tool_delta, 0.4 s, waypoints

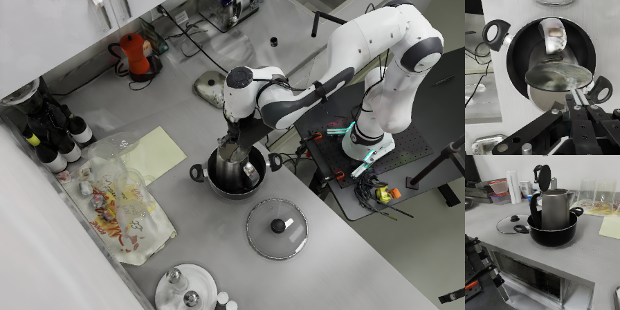R 25 1076 598, 2 100 -1, -78 1 -62, 0. Camera 1447, 0 89 45, 100 0 0

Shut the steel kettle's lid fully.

R535488539499483501499
